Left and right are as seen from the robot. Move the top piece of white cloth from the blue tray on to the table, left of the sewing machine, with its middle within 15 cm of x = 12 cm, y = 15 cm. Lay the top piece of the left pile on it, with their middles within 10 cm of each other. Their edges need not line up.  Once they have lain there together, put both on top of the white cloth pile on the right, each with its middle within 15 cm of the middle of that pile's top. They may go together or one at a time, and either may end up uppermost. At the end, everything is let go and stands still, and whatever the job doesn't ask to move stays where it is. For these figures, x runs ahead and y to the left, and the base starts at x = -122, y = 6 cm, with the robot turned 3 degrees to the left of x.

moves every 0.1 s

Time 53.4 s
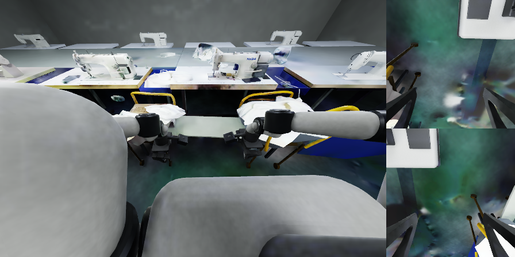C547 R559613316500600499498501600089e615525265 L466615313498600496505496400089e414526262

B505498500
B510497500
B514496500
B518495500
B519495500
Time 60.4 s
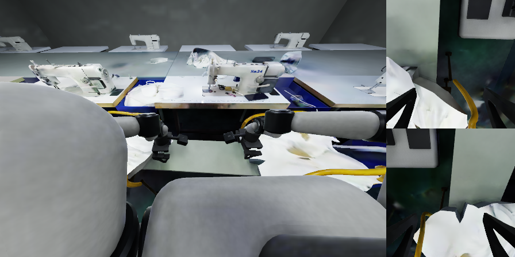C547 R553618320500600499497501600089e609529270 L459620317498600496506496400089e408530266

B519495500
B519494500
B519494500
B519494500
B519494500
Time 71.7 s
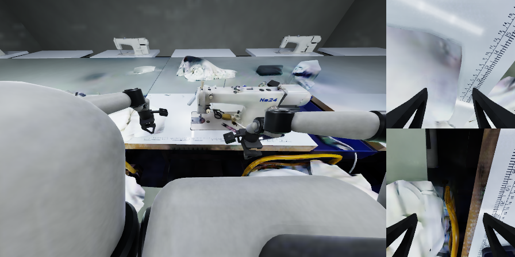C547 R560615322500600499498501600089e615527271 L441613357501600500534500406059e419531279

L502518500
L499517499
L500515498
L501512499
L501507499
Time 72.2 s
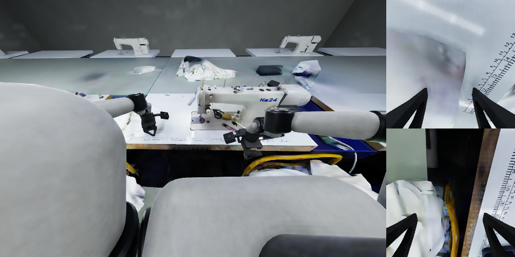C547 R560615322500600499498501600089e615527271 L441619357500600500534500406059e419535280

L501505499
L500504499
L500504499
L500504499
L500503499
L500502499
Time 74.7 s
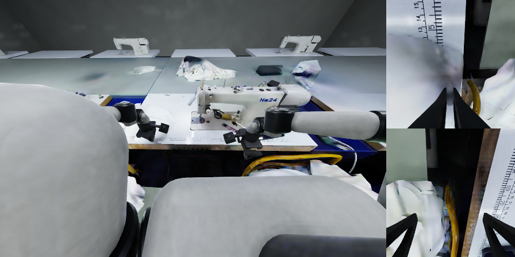C547 R560615322500600499498501600089e615527271 L444619340501600498491499400008e414526268

L491492478502526501492
L491493484502526501492
L493496488502526500492
L496498493502525500492
L497500494502523500492
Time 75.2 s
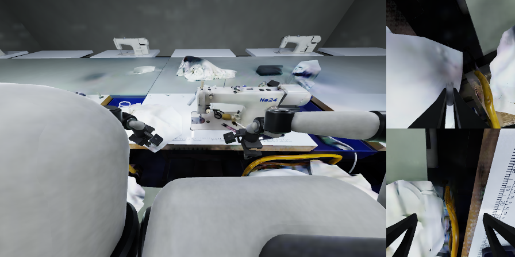C547 R560615322500600499498501600089e615527271 L442618332500600499451500413008e413520260

L500502498502519500492
L506504500501516500492
L507504502501511500492
L508502504501508500492
L504500504501504500492
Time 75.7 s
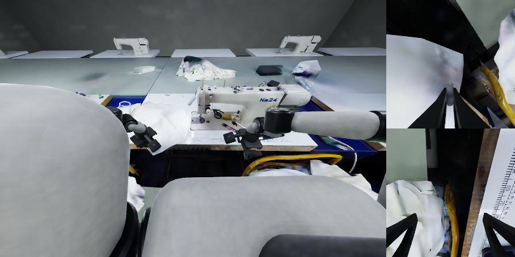C547 R560615322500600499498501600089e615527271 L444620331500600500432499427008e413521261

L502499504
L501499503
L501499503
L501499503
L501499503
hold
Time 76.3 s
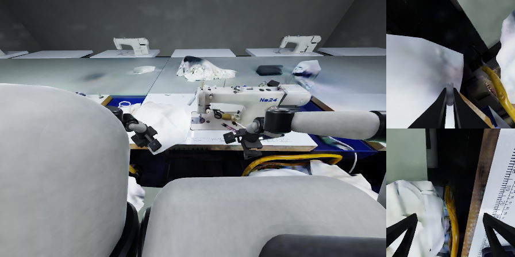C547 R560615322500600499498501600089e615527271 L444620331500600500431500427008e413522262

hold
hold
L499500500500500500540
L500500500500500500540
L500500500500500500540
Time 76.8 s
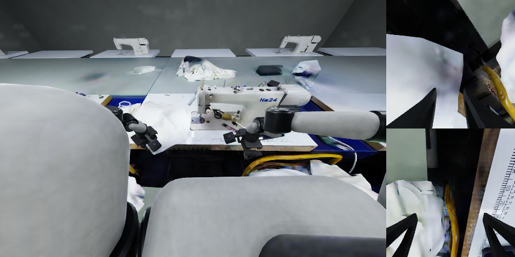C547 R560615322500600499498501600089e615527271 L444619332500600500431500427042e413522262

L500500500500500500534
L500500500500500500521
L500500500500500500510
hold
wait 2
L500492500
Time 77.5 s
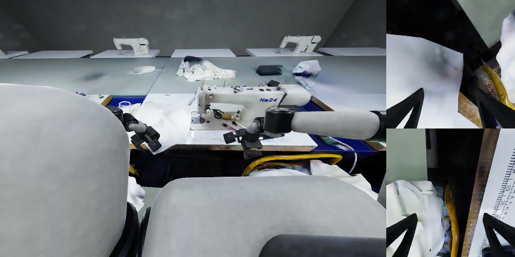C547 R560615322500600499498501600089e615527271 L444619332500600500431500427069e413522262

L500483500
L499474496501498500500
L497468494501495500500
L494479482501485500500
L491492474501476500500
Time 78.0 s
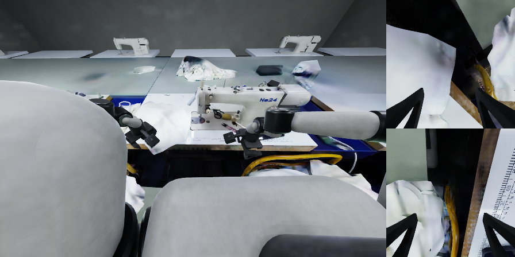C547 R560615322500600499498501600089e615527271 L443610327500600501441500419069e414515254

L491500465500473500500
L490500467500473500500
L491498469501473500500
L491499469501473500500
L491500469501474500500
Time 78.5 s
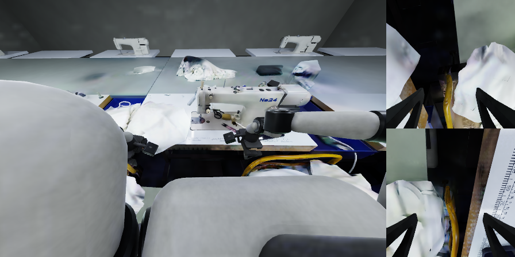C547 R560615322500600499498501600089e615527271 L439612310500600500484500401069e416508242

L491501469501474500500
L492503469501473500500
L493505470501473500500
L493515461502473499500
L492523451503473497500
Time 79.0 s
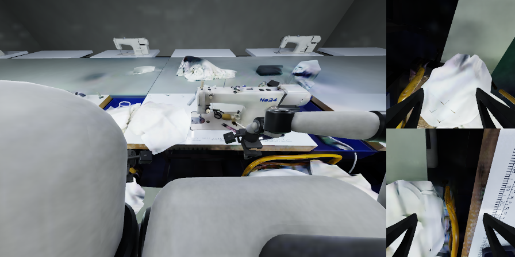C547 R560615322500600499498501600089e615527271 L436617293502600503530502405069e419504233

L492532443502473495500e508501479
L490536446502473495500e504505488
L489533458503476497500
L493530467504479497500
L497529461501482496500
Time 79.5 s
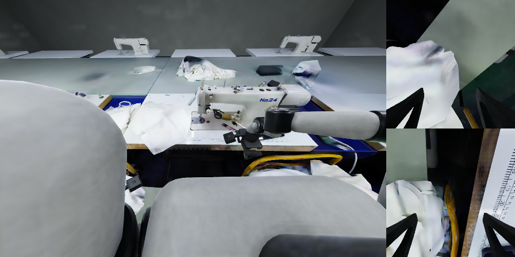C547 R560615322500600499498501600089e615527271 L432634268507599509567502426069e420506230

L497525464500484497500
L498517479501489498500
L499512485500493499500
L501506492500497499500
L501502496
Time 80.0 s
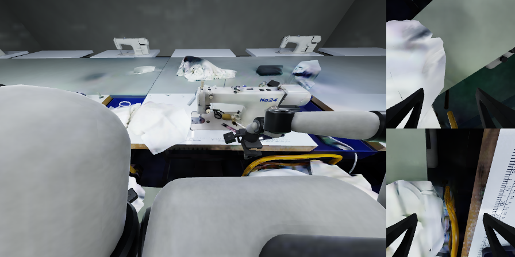C547 R560615322500600499498501600089e615527271 L431640260508599511577501436069e418509235

hold
hold
L496511501502500504487
L492521503504501509487
L491535504505503513492
